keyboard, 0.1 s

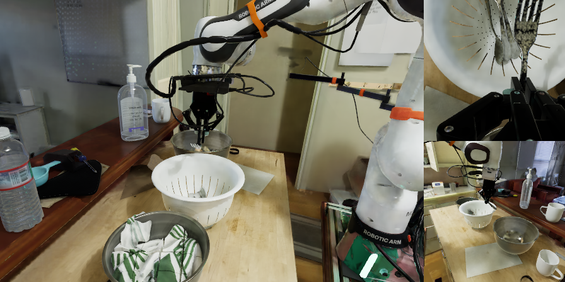R -20 283 701, -4 98 -18, -99 -1 15, 10. Camera 511, 2 38 92, 100 -5 0

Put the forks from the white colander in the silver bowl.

> a1 w14 i1 x10
